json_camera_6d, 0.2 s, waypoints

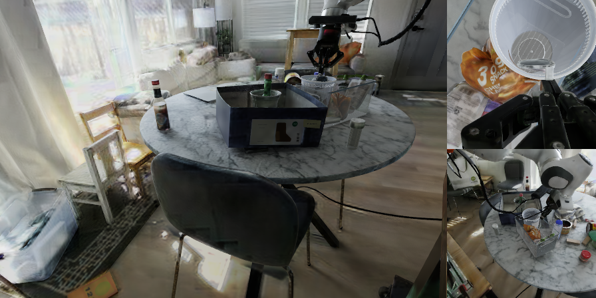R 357 -273 877, -18 98 11, -86 -21 47, 4. Camera 336, -5 -88 -47
{"arm": {"position": [0.357, -0.273, 0.877], "rotation": [-0.482, 0.011, -0.876, -0.858, -0.210, 0.469], "gripper": 0.004}}

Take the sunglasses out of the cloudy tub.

{"arm": {"position": [0.357, -0.273, 0.877], "rotation": [-0.481, 0.010, -0.876, -0.858, -0.211, 0.469], "gripper": 0.000}}
